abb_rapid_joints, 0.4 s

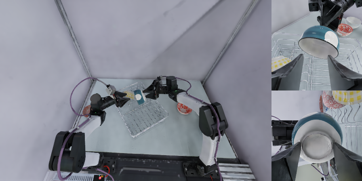R joints 22 117 87 5 -53 63, 418 26 211, 22 94 -25, 6 -27 -96, 57. L joints -1 80 37 48 54 -9, 359 156 248, 56 -83 8, -83 -55 9, 43. Camera -83 70 830, 65 3 -76, 4 -100 -1
T_ROB_R: MoveAbsJ [22.4,117.4,86.8,5.2,-52.6,63.1], vmax, fine, tool0;
T_ROB_R: g_MoveTo 56.7;
T_ROB_L: MoveAbsJ [-1.3,80.0,37.4,47.7,54.4,-9.4], vmax, fine, tool0;
T_ROB_L: g_MoveTo 42.7;

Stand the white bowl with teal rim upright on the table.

T_ROB_R: MoveAbsJ [19.4,121.4,84.4,37.7,-57.1,92.6], vmax, fine, tool0;
T_ROB_R: g_MoveTo 39.7;
T_ROB_L: MoveAbsJ [-6.3,91.8,36.6,77.3,58.6,-19.6], vmax, fine, tool0;
T_ROB_L: g_MoveTo 43.5;
